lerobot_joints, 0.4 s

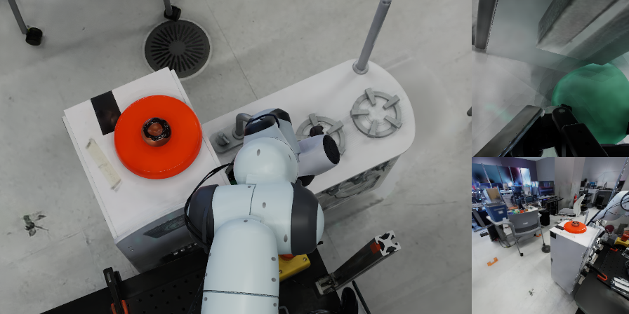R joints -25 84 -9 -77 68 125 -15, 509 -176 -348, 18 64 -75, 90 20 39, 40. Camera 64 -32 1308, 30 -11 -95, -34 -94 0
{"j1.pos": -24.5, "j2.pos": 84.3, "j3.pos": -9.2, "j4.pos": -76.6, "j5.pos": 67.6, "j6.pos": 124.8, "j7.pos": -14.6, "grip.pos": 45}

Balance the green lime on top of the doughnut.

{"j1.pos": -26.0, "j2.pos": 72.7, "j3.pos": -11.2, "j4.pos": -87.1, "j5.pos": 64.4, "j6.pos": 121.5, "j7.pos": -15.0, "grip.pos": 0}
